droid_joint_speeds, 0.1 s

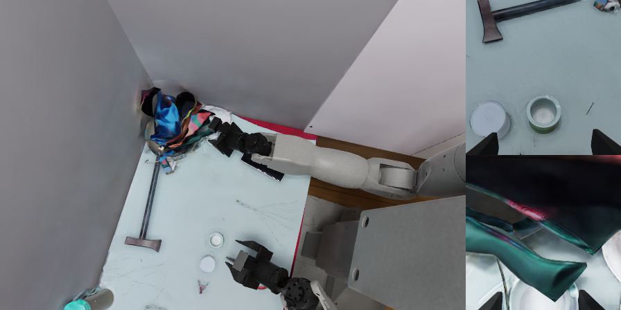R joints 6 -3 4 101 -14 -41 -21, 589 -236 57, 77 -16 -62, -20 -98 0, 47. L joints -18 32 -28 -134 42 41 -44, 405 110 169, 79 -14 -60, -17 -99 0, 61. Camera 428 52 966, 8 -25 -96, -95 -30 0

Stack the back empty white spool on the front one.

[0.00, 0.00, 0.18, 0.02, -0.28, 0.06, -0.41, 0.97, 0.00, 0.00, 0.00, 0.00, 0.00, 0.00, 0.00, 0.32]
